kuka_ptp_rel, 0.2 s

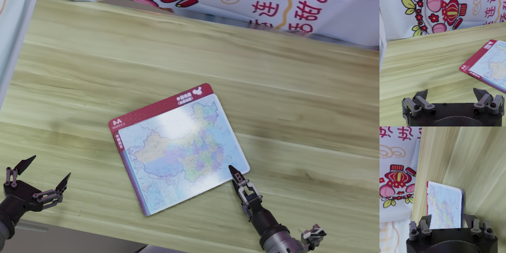R joints -92 54 17 126 112 -10 17, 368 -73 36, 70 56 -44, -34 -27 -90, 66. L joints 121 -71 -72 -137 -27 29 27, 302 334 97, 80 -20 -57, -25 -97 -1, 90. Camera 175 -6 1110, 26 5 -96, 19 -98 0

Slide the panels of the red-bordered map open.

R: PTP_REL {A1 2.90, A2 1.01, A3 -1.04, A4 -0.88, A5 0.29, A6 -0.08, A7 1.90}
R: GRIP(66.6)
